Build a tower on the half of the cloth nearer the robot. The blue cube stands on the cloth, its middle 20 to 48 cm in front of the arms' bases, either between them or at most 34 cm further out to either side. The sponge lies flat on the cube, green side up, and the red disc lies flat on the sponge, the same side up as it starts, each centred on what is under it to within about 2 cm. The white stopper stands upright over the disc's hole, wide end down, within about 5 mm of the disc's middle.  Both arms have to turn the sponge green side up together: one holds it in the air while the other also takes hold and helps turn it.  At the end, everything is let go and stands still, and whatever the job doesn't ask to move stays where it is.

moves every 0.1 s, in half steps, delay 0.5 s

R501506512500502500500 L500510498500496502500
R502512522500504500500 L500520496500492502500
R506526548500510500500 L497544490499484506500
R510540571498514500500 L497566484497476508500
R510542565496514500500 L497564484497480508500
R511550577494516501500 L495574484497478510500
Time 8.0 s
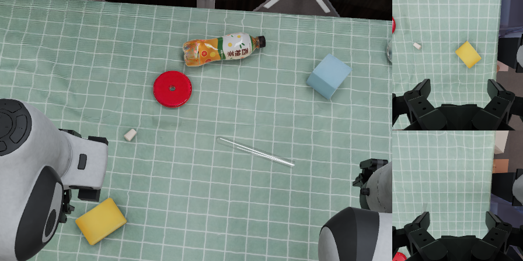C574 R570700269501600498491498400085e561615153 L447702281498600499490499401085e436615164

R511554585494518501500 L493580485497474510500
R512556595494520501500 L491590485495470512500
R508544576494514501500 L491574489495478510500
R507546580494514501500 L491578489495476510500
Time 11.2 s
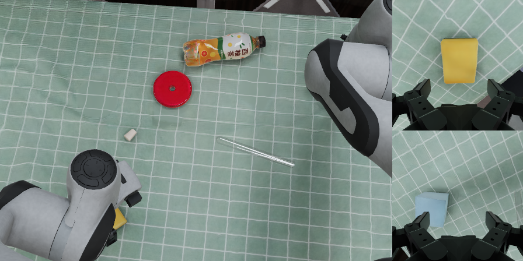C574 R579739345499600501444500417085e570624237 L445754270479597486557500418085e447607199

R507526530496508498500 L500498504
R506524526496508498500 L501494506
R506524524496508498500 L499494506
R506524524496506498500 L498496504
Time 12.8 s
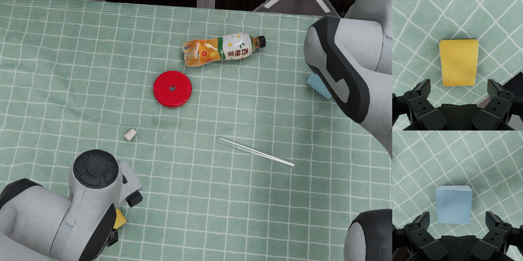C574 R581746358499600501437500422085e571636249 L445756270479597485557500418085e446607202

R502494498
R500494498
R500496496
R498498496
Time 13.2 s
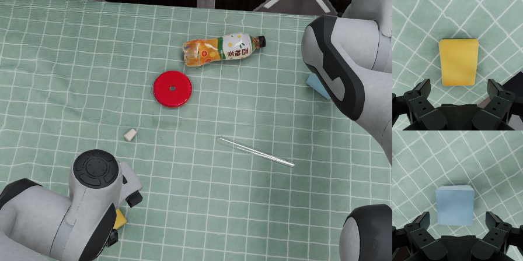C574 R581748359500600500437500423085e570637250 L445756270479597485557499418085e446607202

R498498496
R498498496
R498498496
R500508496
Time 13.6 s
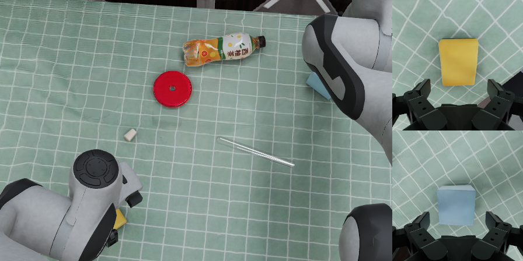C574 R582748359500600500437500423085e571638250 L445756270479597485557499418085e446607202

R500518498
R500542500500502500500
R502564502
R502582504
R505592508
R505582508
R505568510
R505542510
R505522512
R505510514504502500460
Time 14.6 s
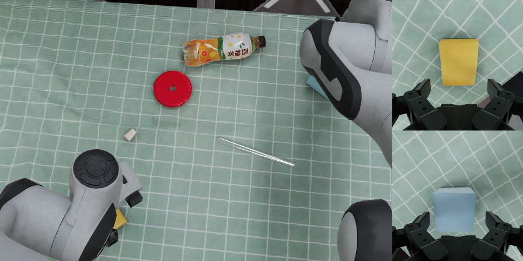C574 R582756358500600498436498423085e571640252 L445756270479597485557499418085e446607202

R503506514504502500460
R503506514504502500460
R503506512504500500460
R503510510504500500460
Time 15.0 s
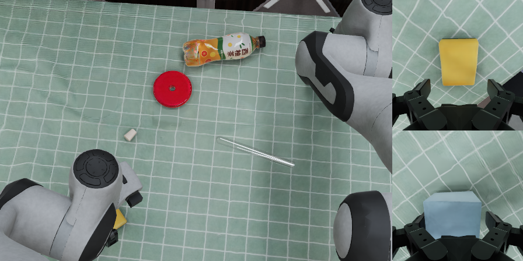C574 R582764357500600498436498423085e571644255 L445756270479597485557499418085e446607202

R501510508504500500460
R501508506502500500460
R500508502
R500506502
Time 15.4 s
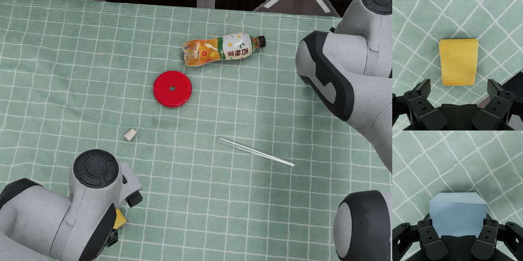C574 R582763358500600498436499423060e571644255 L445756270479597485557499418085e446607202

R500504502
R500504500
R500492500
R500480500
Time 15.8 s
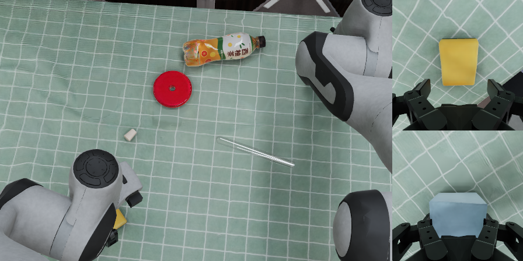C574 R582764359500600500436500423060e571644255 L445756270479597485557499418085e446607202

R498460500
R498440500
R498430496
R497424490
R497434484
R496446480
R496458478
R496466478
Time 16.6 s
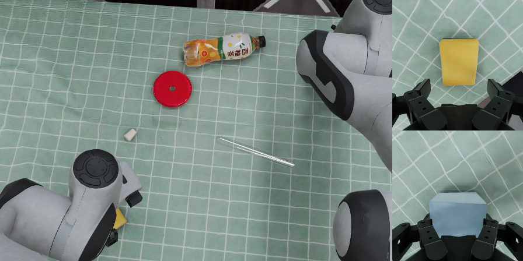C574 R583762361500600501436501423060e571644255 L445756270479597485557500418085e446607202

R496470478
R496470480
R497476484
R497486486
